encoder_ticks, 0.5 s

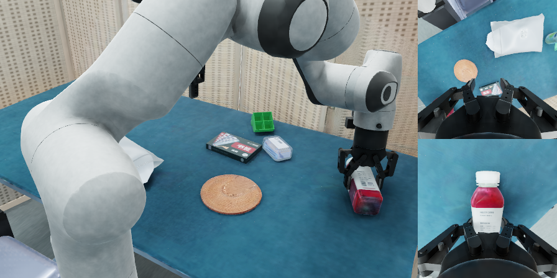R joints -23 46 3 -89 -14 126 -84, 611 -517 32, -19 -10 -98, 45 -89 0, 63. L joints -14 6 -24 -118 3 124 118, 449 -89 253, 0 0 -100, 37 93 0, 62. Camera -247 -615 622, 72 47 -51, 55 -84 0
1783,2568,2082,1038,1888,3478,1097,63,1893,2117,1777,700,2080,3454,3390,62

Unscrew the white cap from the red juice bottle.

1784,2564,2082,1035,1889,3476,1095,15,1893,2117,1777,700,2080,3454,3390,62
